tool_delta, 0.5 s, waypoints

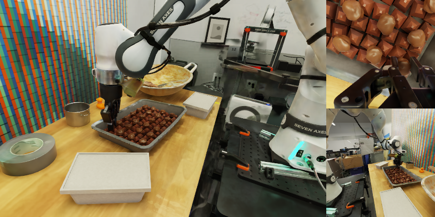R -156 370 596, 0 100 0, -10 0 -100, 21. Camera 414, 4 43 90, 100 -9 0

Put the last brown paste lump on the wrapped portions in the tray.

R501500500500500500513
